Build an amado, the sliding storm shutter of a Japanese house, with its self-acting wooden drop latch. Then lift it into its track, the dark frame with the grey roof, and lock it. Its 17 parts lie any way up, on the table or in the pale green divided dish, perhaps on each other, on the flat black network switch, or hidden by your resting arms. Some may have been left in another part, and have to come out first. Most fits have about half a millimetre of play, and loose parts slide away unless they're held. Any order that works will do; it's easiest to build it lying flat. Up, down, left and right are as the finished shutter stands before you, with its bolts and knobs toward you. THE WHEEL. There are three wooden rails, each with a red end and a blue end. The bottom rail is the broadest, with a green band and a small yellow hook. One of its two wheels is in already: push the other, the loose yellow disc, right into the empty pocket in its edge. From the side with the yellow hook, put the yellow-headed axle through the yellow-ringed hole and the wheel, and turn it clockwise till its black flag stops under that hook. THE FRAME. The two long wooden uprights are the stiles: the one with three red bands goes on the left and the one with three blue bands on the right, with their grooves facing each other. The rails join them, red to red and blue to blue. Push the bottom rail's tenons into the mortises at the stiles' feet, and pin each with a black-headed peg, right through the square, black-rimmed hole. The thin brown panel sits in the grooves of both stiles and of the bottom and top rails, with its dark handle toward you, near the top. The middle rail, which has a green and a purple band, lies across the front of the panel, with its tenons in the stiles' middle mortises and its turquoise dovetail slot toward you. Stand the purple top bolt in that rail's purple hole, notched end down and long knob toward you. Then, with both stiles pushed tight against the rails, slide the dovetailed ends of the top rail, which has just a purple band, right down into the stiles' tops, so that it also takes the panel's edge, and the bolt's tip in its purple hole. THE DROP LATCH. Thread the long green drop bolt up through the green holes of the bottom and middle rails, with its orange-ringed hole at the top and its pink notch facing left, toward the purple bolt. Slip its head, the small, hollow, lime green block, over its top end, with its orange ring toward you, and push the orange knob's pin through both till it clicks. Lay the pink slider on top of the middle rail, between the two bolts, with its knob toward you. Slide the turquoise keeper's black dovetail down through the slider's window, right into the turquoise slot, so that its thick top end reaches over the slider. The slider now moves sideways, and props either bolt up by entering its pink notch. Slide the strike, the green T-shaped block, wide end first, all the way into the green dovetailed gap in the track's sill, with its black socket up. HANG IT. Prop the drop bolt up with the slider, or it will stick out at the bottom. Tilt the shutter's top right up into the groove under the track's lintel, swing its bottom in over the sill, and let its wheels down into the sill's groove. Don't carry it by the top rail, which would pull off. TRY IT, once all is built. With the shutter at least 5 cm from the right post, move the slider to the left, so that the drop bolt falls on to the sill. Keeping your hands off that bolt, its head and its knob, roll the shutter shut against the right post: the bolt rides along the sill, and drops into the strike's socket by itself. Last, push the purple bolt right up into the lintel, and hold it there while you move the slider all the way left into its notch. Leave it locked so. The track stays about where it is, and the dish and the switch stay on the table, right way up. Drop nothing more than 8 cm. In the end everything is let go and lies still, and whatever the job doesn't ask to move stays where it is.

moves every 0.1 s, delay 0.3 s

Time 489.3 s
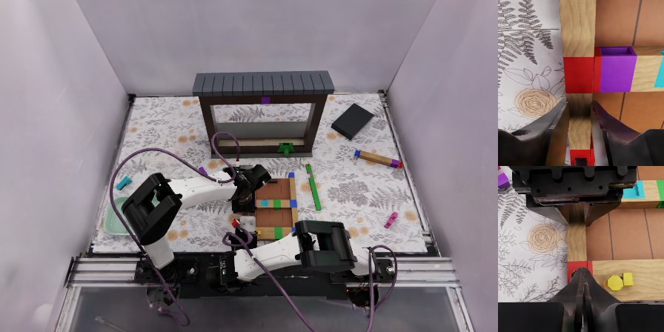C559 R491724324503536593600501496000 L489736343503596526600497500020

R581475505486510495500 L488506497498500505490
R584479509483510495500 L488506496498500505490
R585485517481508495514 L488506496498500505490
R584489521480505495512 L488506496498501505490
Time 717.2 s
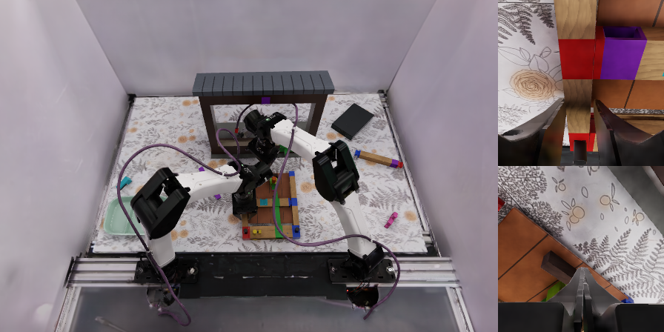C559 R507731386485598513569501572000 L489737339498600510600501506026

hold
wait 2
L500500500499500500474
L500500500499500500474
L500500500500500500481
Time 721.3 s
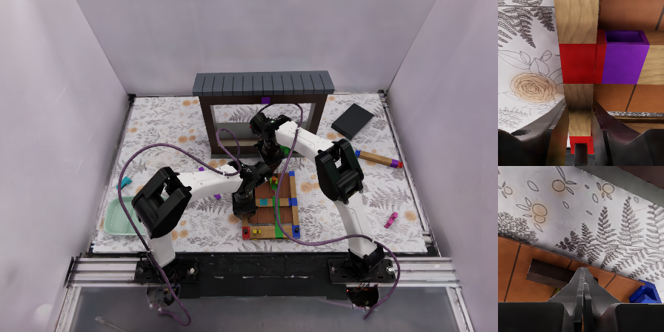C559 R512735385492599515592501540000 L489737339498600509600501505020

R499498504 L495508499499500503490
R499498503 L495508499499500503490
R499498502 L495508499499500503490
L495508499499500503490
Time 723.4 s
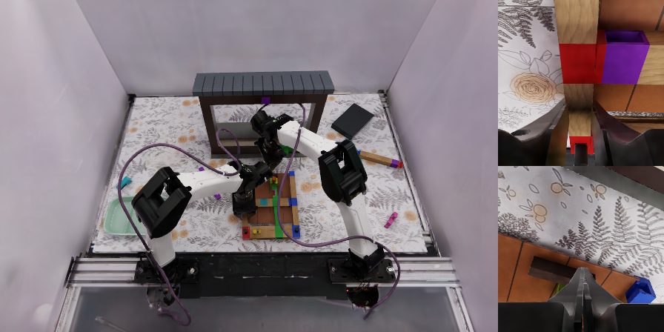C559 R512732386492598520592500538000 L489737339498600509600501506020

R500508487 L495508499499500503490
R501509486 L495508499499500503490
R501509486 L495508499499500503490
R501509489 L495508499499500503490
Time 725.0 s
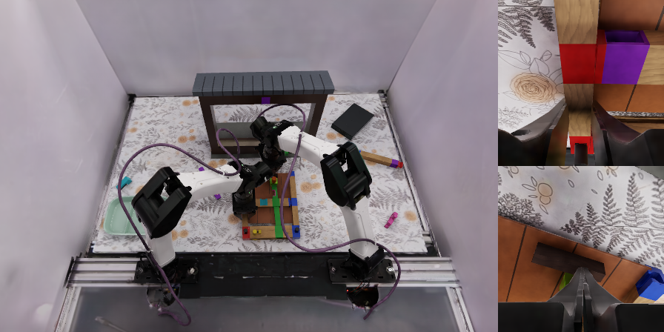C559 R512732381492597521592500538000 L489737339498600509600501506020

R501507492 L495508499499500503490
R501507490 L495508499499500503490
R500507488497500499500 L495508499499500503490
R500507486496499499500 L495508499499500503490
R500508485496499500500 L495508499499500503490
R499508485495499500500 L495508499499500503490
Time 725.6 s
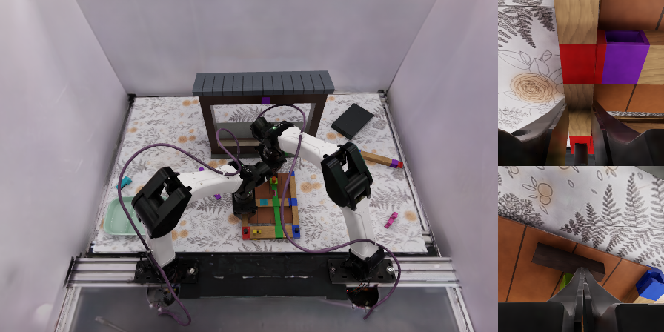C559 R512732381492597523593499538000 L489737339498600509600501506020

R499508484495499500500 L495508499499500503490
R499508485494499499500 L495508499499500503490
R499508486494499499500 L495508499499500503490
R500508487494499499500 L495508499499500503490
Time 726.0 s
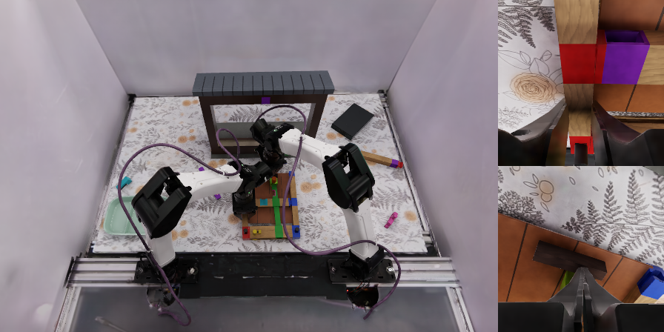C559 R512732381492597525592498538000 L489737339498600509600501506020

R500508488494499499500 L495508499499500503490
R500508488494499499500 L495508499499500503490
R500508488494499499500 L495508499499500503490
R500508488494499499500 L495508499499500503490
R500508488494499499500 L495508499499500503490
R500504492494500499500 L495508499499500503490
R501501496494500499500 L495508499499500503490
R501497503495500500500 L495508499499500503490
R499493513 L495508499499500503490
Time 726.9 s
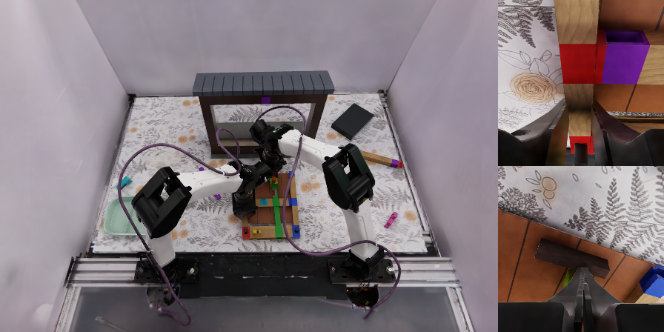C559 R512732380492597524592498538000 L489737339498600509600501506020

R497490520 L495508499499500503490
R497490523 L495508499499500503490
R500494525 L495508499499500503490
R501497526 L495508499499500503490
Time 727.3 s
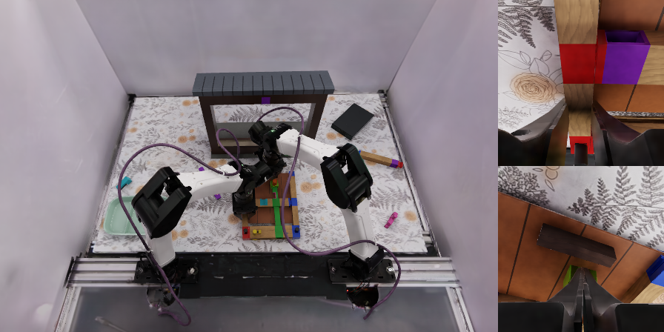C559 R512732377493598518592499539000 L489737339498600509600501506020

R501499522 L495508499499500503490
R500500520 L495508499499500503490
R500500518 L495508499499500503490
R500499517 L495508499499500503490
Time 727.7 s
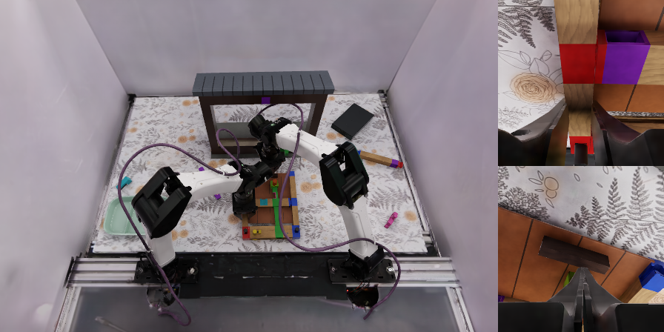C559 R512731381493598518593500538000 L489737339498600509600501506020

R500502516 L495508499499500503490
R500504515 L495508499499500503490
R500506514 L495508499499500503490
R499508514502499502500 L495508499499500503490
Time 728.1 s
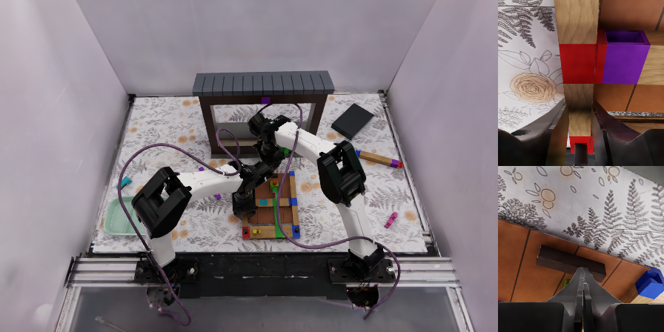C559 R512732383493598517593500538000 L489737339498600509600501506020

R499507514503499502500 L495508499499500503490
R500506514503499502500 L495508499499500503490
R500506512 L495508499499500503490
R501506512 L495508499499500503490
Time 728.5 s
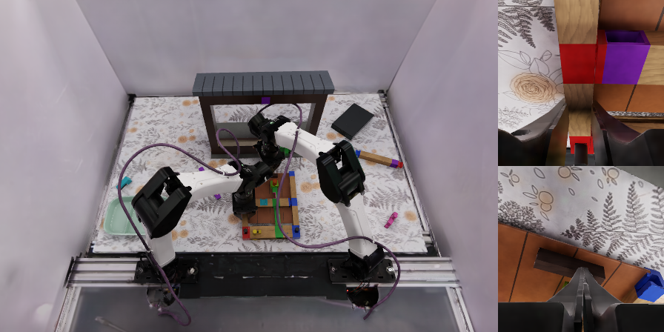C559 R512733383494598517593499538000 L489737339498600509600501506020

R501505512 L495508499499500503490
R501506512 L495508499499500503490
R500505512 L495508499499500503490
R501505512 L495508499499500503490
R500505512 L495508499499500503490
R501504509 L495508499499500503490
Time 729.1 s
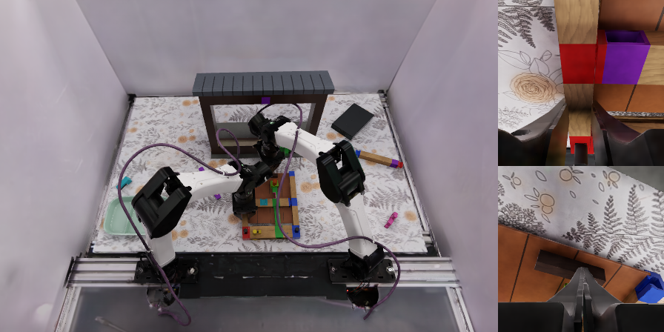C559 R511733383493598517592500538000 L489737339498600509600501506020

R501502505 L495508499499500503490
R500498502 L495508499499500503490
R500496501 L495508499499500503490
R500497500 L495508499499500503490
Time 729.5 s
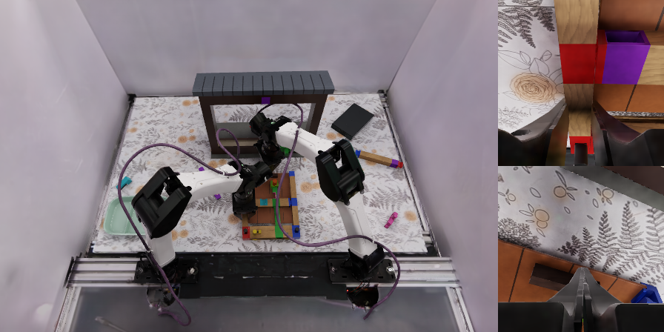C559 R512735386492598518592501538000 L489737339498600509600501506020

R500497500 L495508499499500503490
R500497500 L495508499499500504490
R500497500 L495508499499500503490
R500497500 L495508499499500503490
R500497500 L495508499499500504490
R500497500 L495508499499500504490
R500497500 L495508499499500503490
R500497500 L495508499499500503490
R499497500 L495508499499500503490
R499498500 L495508499499500504490
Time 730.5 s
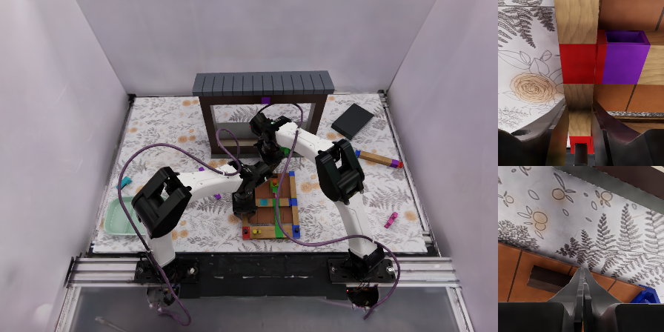C559 R512735386492598519592500539000 L489737339498600509600501506020

R499498500 L495508499499500504490
R499498500 L495508499499500503490
L495508499499500503490
L495508499499500503490
R500500499 L495508499499500504490
R500501497 L495508499499500504490
R500502495 L495508499499500503490
R501503494 L495508499499500503490
R502504493 L495508499499500504490
R502503493 L495508499499500504490
R500500494 L495508499499500503490
R499500493 L495508499499500503490
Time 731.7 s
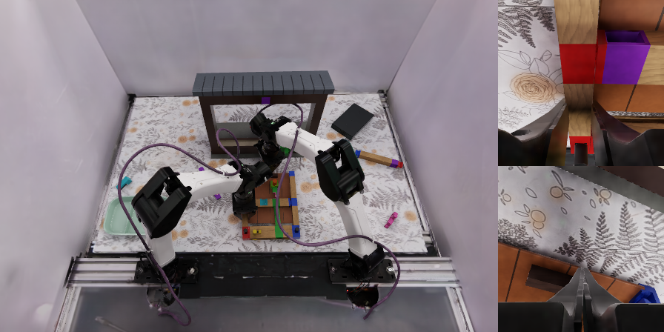C559 R513736385493598518592500539000 L489737339498600509600501506020

R499500493 L495508499499500503490
R499500493 L495508499499500503490
R499500493 L495508499499500504490
R499500493 L495508499499500504490
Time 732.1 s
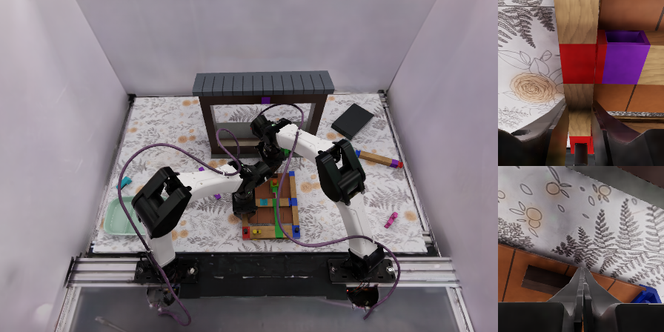C559 R513736385493598519592500539000 L489737339498600509600501506020

R499500493 L495508499499500503490
R500500493 L495508499499500503490
R500500494 L495508499499500504490
R500500496 L495508499499500504490
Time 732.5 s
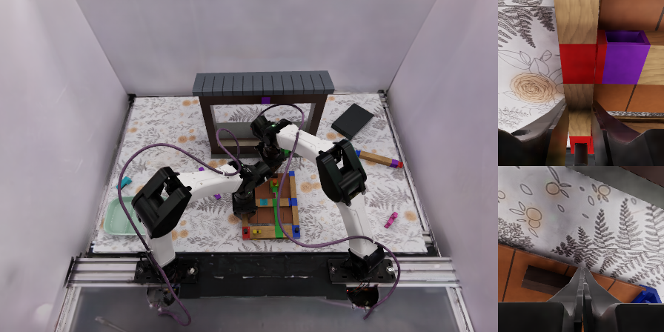C559 R513736385492598520592499538000 L489737339498600509600501506020

R499500498 L495508499499500503490
R499500498 L495508499499500503490
R499500498 L495508499499500503490
R499500498 L495508499499500504490
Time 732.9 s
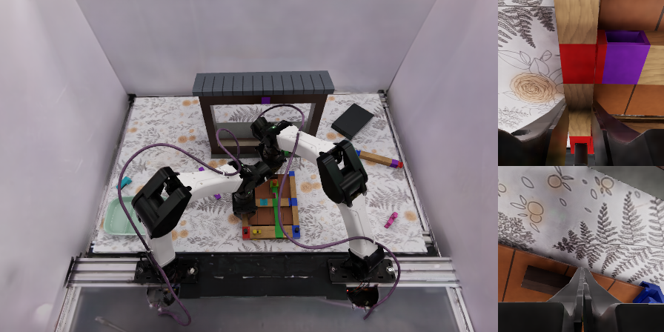C559 R513736384492598520592499538000 L489737339498600509600501506020

L495508499499500504490
L495508499499500504490
L495508499499500503490
R499499497499500500500 L495508499499500503490
R499498496 L495508499499500503490
R499498494 L495508499499500504490
R499497494499499500500 L495508499499500504490
R500497496 L495508499499500504490
R500497498 L495508499499500503490
R500497500 L495508499499500503490
R501497500 L495508499499500504490
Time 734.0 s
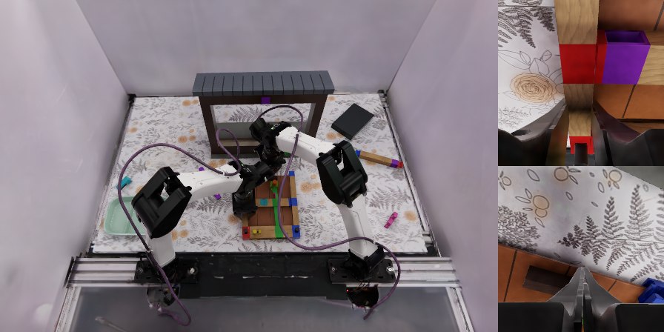C559 R512736382493598519592499538000 L489737339498600509600501506020

R501497500 L495508499499500504490
R500497501 L495508499499500504490
R500497501 L495508499499500503490
R500498501 L495508499499500503490
R500498502 L495508499499500503490
R500498502 L495508499499500504490
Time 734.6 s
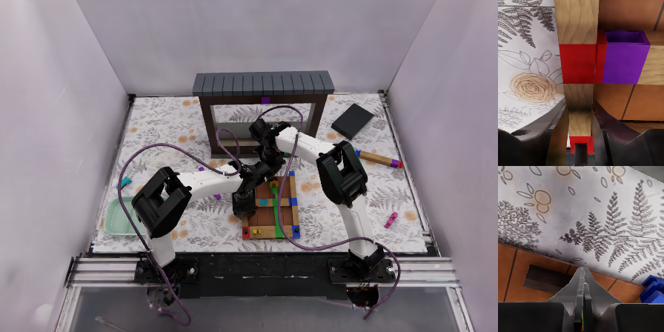C559 R512736381493598518592500539000 L489737339498600509600501506020

R500499502 L495508499499500504490
R500499503 L495508499499500504490
R500499502 L495508499499500503490
R500499502 L495508499499500503490
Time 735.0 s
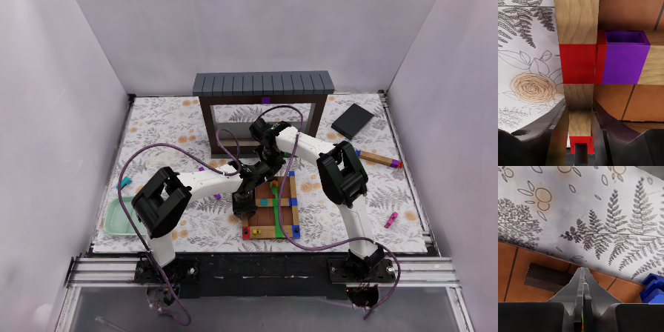C559 R512736381492598518592500539000 L489737339498600509600501506020

R500499502 L495508499499500503490
R500499502 L495508499499500504490
R500500502 L495508499499500504490
L495508499499500504490
L495508499499500503490
L495508499499500503490
L495508499499500503490
L495508499499500504490
L495508499499500504490
L495508499499500504490
L495508499499500504490
R499499499 L495508499499500503490
R500499497 L495508499500500503490
R500498494 L495508499499500503490
R502499493 L495508499499500504490
R502501493 L495508499499500504490
R501503494 L495508499499500503490
R500505495 L495508499499500503490
R500505495 L495508499499500503490
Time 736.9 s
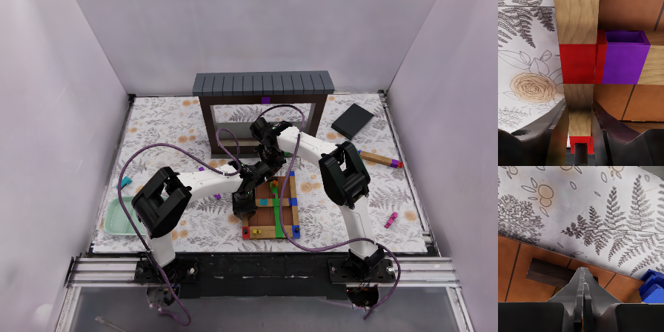C559 R512734381491598519592500539000 L489737339498600509600501506020

R500504496 L495508499499500504490
R500503496 L495508499499500504490
R500503497 L495508499499500504490
R501502497 L495508499499500503490
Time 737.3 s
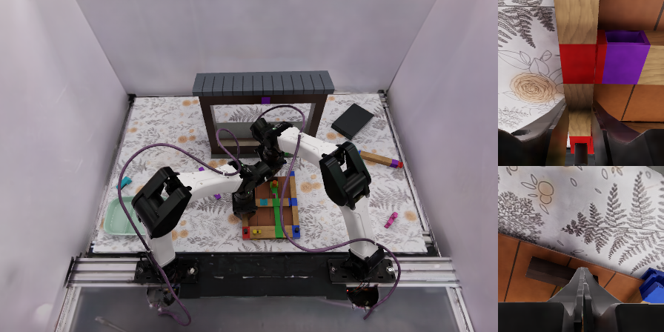C559 R512734381491598519592500539000 L489737339498600509600501506020

R501502498 L495508499499500503490
R501502498 L495508499499500504490
R502502499 L495508499499500504490
R502502499 L495508499499500504490
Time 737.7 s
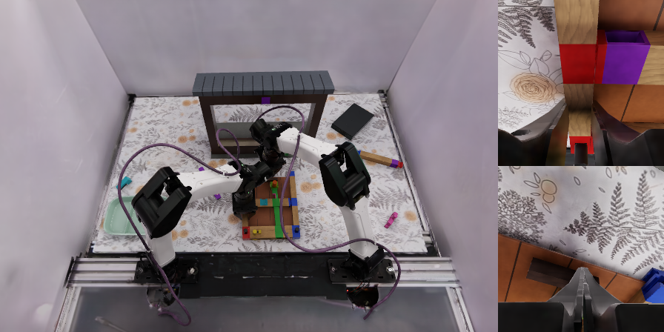C559 R512735380491598519592500539000 L489737339498600509600501506020

R501502499 L495508499499500503490
R501502499 L495508499500500503490
R501502499 L495508499499500504490
R501502499 L495508499499500504490
R501501499 L495508499499500504490
R501501499 L495508499499500503490
R501501499 L495508499500500503490
L495508499499500504490
R501502499 L495508499499500504490
R501503498 L495508499499500504490
R501503498 L495508499499500504490
R501503498 L495508499500500503490
R500501498 L495508499500500503490
R501501498 L495508499499500504490
R501501498 L495508499499500504490
R501501498 L495508499499500504490
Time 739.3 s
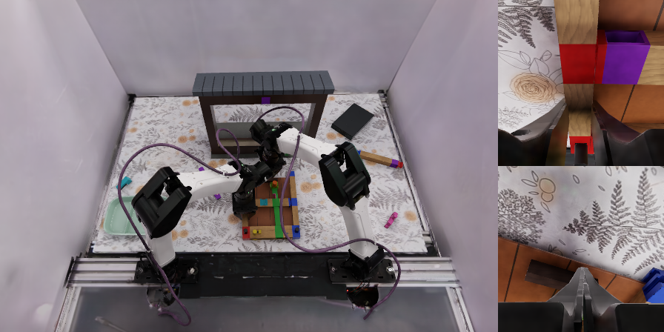C559 R512735380492598519592500539000 L489737339498600509600501506020

R501501498 L495508499500500503490
L495508499499500503490
L495508499499500504490
L495508499499500504490
L495508499499500504490
R500495502 L495508499499500503490
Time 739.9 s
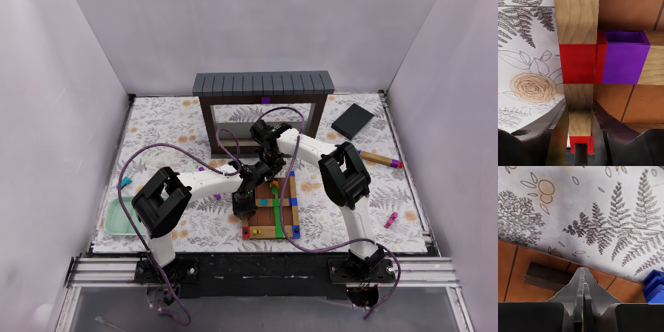C559 R512736380492598519592500539000 L489737339498600509600501506020

R501492505 L495508499500500503490
R503483507 L495508499499500504490
R506474509 L495508499499500504490
R509465510500501500500 L495508499499500504490
R511460509 L495508499500500503490
R521462503499502501500 L495508499500500503490
R530463497498504501500 L495508499499500504490
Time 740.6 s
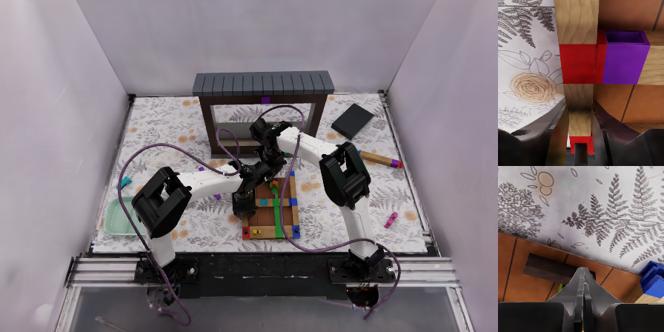C559 R513733379493598517592500539000 L489737339498600509600501506020

R534466490497505502514 L495508499499500504490
R536472485495506501506 L495508499499500504490
R534481480493506501506 L495508499499500504490
R531487479492506500500 L495508499499500503490
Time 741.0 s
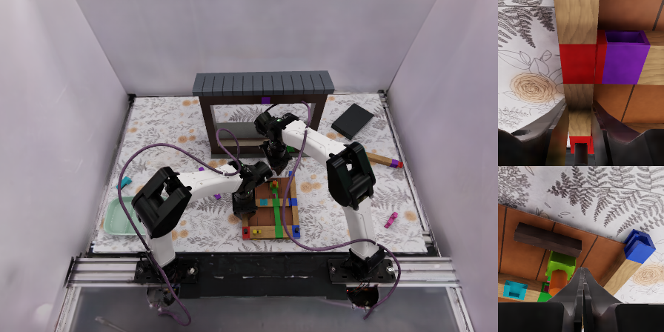C559 R518725377495599513593500536000 L489737339498600509600501506020

R528491477491507500515 L495508499500500503490
R526491476492508500515 L495508499500500504490
R522492474491510500528 L495508499499500504490
R519494472491511500518 L495508499499500504490
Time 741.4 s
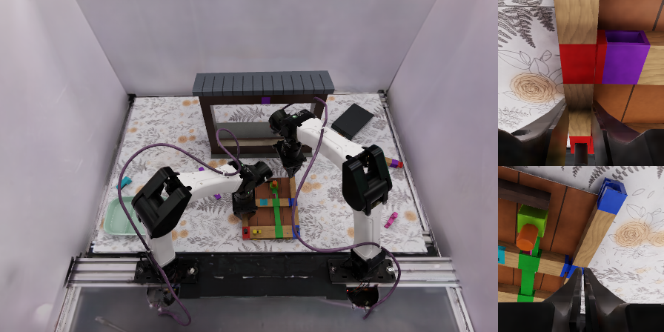C559 R529720370497600506595501530005 L489737339498600509600501506020

R513499470490512500522 L495508499499500504490
R508503469489513499511 L495508499499500504490
R501507469489513499509 L495508499500500503490
R495508472490513499500 L495508499500500503490
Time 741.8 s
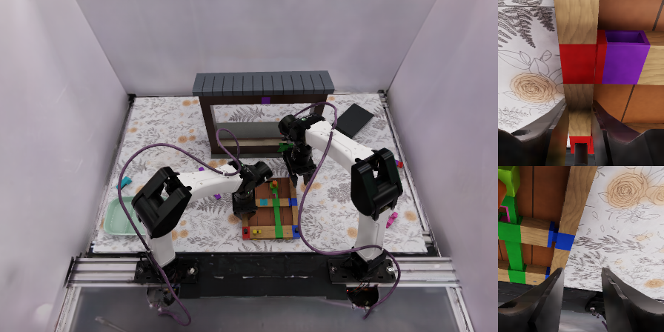C559 R536719359500600494598502521037 L489737339498600509600501506020

R493507478492511499500 L495508499499500504490
R490506483495509500500 L495508499499500504490
R489505487496508500500 L495508499499500504490
R490505490497507500500 L495508499500500503490
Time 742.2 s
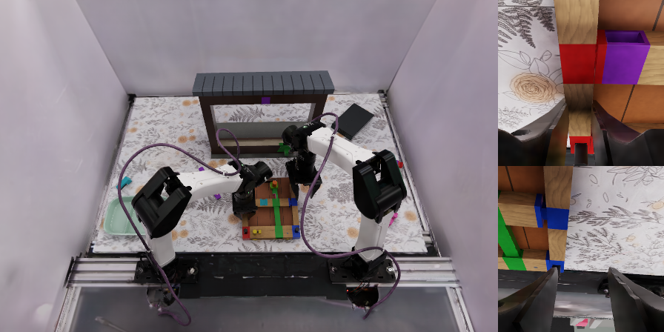C559 R538722350502598483599500511045 L489737339498600509600501506020

R489504494498506501500 L495508499499500503490
R490504497499505501500 L495508499499500504490
R491505498499504501500 L495508499499500504490
R491506498499504501500 L495508499499500504490
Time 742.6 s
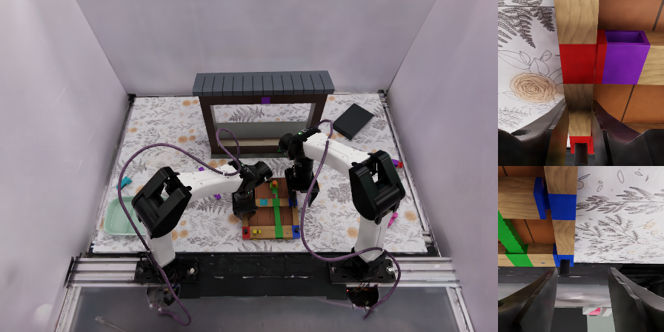C559 R536724344503597477600498505045 L489737339498600509600501506020

R491506498499504501500 L495508499500500504490
R492506499499504501500 L495508499500500503490
R493505502499503501500 L495508499499500504490
R495504504 L495508499499500504490
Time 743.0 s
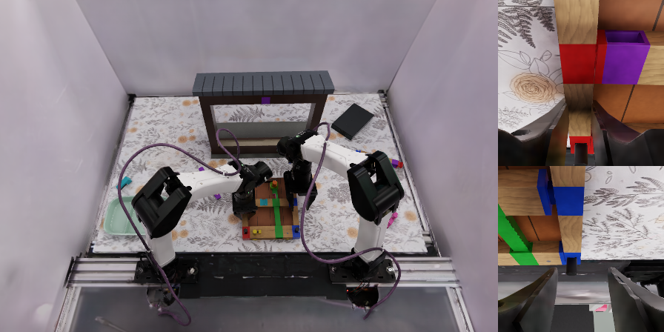C559 R535725342503597475600498502045 L489737339498600509600501506020

R496504505 L495508499499500504490
R496504505 L495508499500500504490
R496504505 L495508499500500503490
R497504505 L495508499499500503490
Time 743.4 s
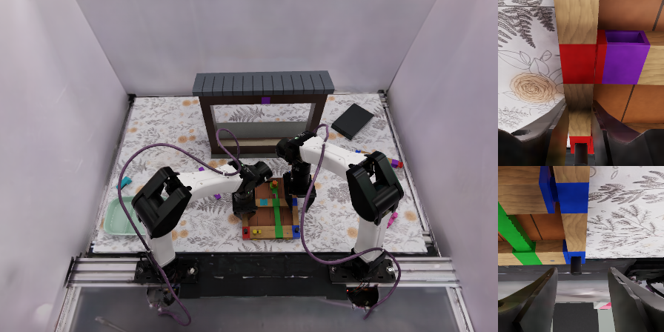C559 R534725341502596474600497499045 L489737339498600509600501506020

R497503504 L495508499499500504490
R498503504 L495508499499500504490
R498501503 L495508499499500504490
R499499503 L495508499499500504490
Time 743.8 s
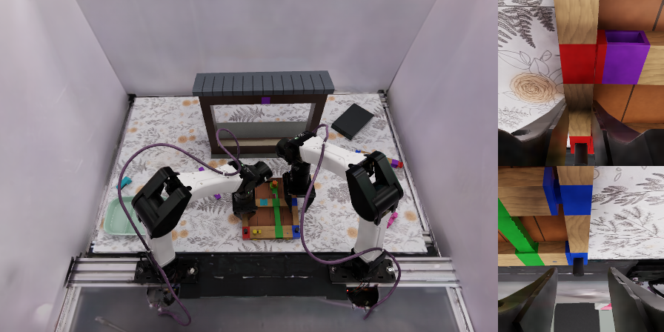C559 R533726341502596474600498499045 L489737339498600509600501506020

R499498503 L495508499500500504490
R499498502 L495508499500500503490
R499498501 L495508499500500503490
L495508499499500504490
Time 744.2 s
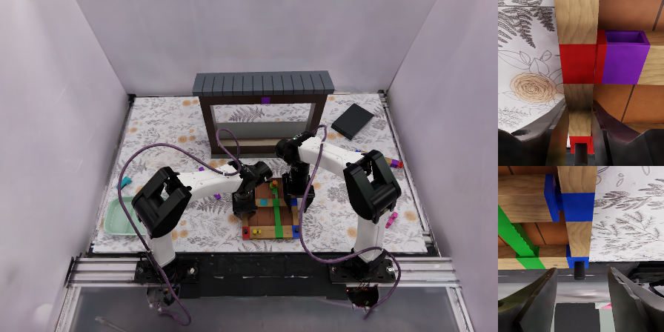C559 R533727341502596473600498499045 L489737339498600509600501506020

L495508499499500504490
L495508499499500504490
L495508499499500504490
R501508498 L495508499500500504490
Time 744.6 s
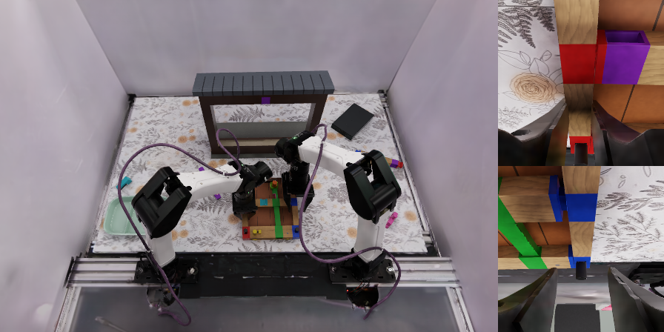C559 R532726342501596474600499499045 L489737339498600509600501506020

R501515497 L495508499500500503490
R501520496 L495508499500500503490
R502519495 L495508499499500504490
R502519495 L495508499499500504490
R501517495 L495508499499500504490
R502517494 L495508499499500504490
R502517493 L495508499499500504490
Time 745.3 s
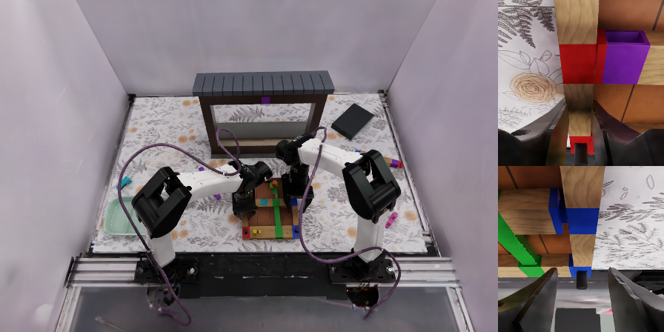C559 R532730342500597475600499499045 L489737339498600509600501506020

R502517493 L495508499500500503490
R502517493 L495508499500500503490
R502515493 L495508499499500504490
R502512493 L495508499499500504490
